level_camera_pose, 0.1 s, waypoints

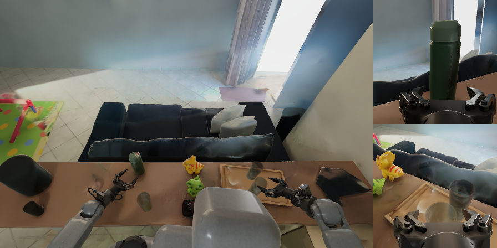R 451 924 393, -40 64 65, 85 0 53, 89. L -306 1024 485, 45 26 85, 89 -1 -47, 89. Camera 1104, 2 75 66, 100 -3 0
R613731348460564565585500553089 L424756371545526585589499453089

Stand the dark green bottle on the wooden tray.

R613731348459564565585500553089 L424756373545525586588500453089
